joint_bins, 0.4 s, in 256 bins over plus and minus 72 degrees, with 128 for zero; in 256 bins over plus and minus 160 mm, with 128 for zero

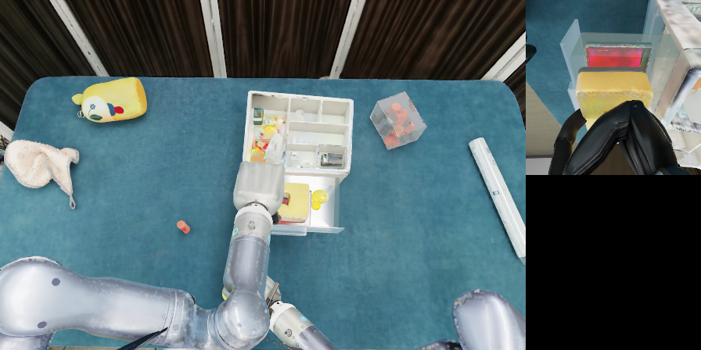R joints 59 -101 3 -107 -41 60 -81, 284 8 58, -22 14 -97, 55 84 0, 50, tips -28 93 116, -43 135 134, -38 81 81, -50 80 67, -57 81 48. L joints -96 -91 -33 -93 -29 78 66, 445 -43 199, -2 -49 -87, 100 -4 0, 60, tips 18 86 127, 35 135 144, 32 78 86, 43 79 71, 57 78 60. Camera 244 -17 863, 36 0 -93, 2 -100 0

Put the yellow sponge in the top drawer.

128 128 128 128 128 128 128 152 128 128 128 128 128 128 128 128 128 128 128 128 128 128 128 129 127 129 127 130 129 127 226 129 126 130 127 132 128 128 128 128 128 128 128 128 128 128
